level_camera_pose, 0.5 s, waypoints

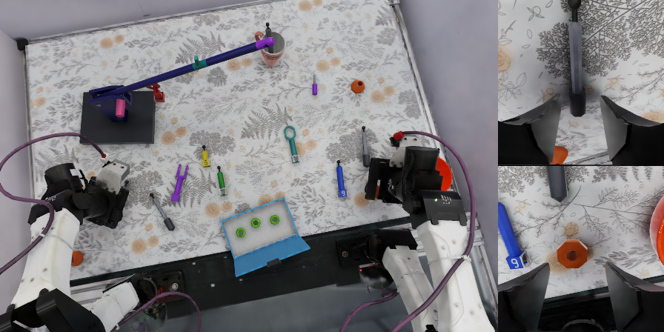R 335 824 97, 2 92 38, 100 0 -7, 63. L -367 864 37, 9 98 18, 93 -2 -37, 44. Camera 883, 0 98 18, 100 0 0
R584706274502592538600500493063 L408716259509598518593498463044

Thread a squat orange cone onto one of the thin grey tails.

R584706274503593538600500493064 L408716260507598519593500463044
